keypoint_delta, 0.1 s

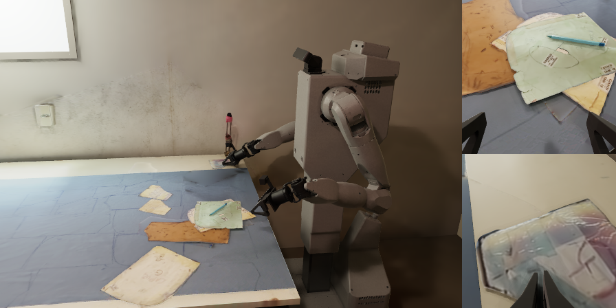R -39 869 2221, -82 54 19, 23 0 97, 5. L 108 772 1488, -77 54 33, 39 0 92, 90. Base. Head 0 60. Camera 884, 0 34 94, 100 0 0

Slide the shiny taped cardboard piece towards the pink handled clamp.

R523500502499501496501501505 L500500500502500504498500496 B500500500
